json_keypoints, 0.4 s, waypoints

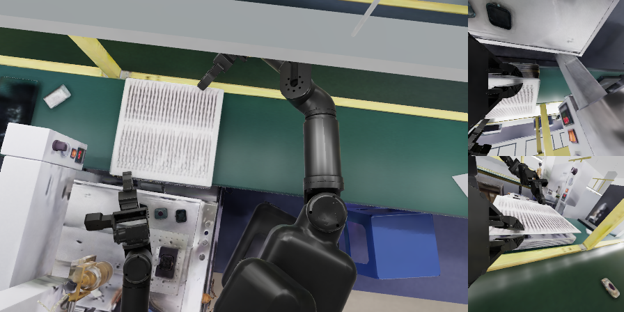R 479 -466 74, 34 79 -51, 23 -60 -77, 11. L 553 -73 71, 58 -54 -60, 23 -61 76, 14. Camera 193 -147 1158, 7 -14 -99, -89 -45 0
{"right": {"points": [438.9, -560.6, 135.4, 475.9, -456.6, 85.9, 483.0, -475.3, 61.8]}, "left": {"points": [482.8, -8.2, 143.2, 556.6, -83.5, 83.5, 549.0, -63.1, 57.8]}}

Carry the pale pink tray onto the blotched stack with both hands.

{"right": {"points": [440.6, -560.0, 127.9, 475.8, -452.7, 82.0, 485.4, -478.0, 49.7]}, "left": {"points": [483.3, -10.0, 137.0, 559.2, -89.4, 83.0, 548.0, -59.9, 45.9]}}
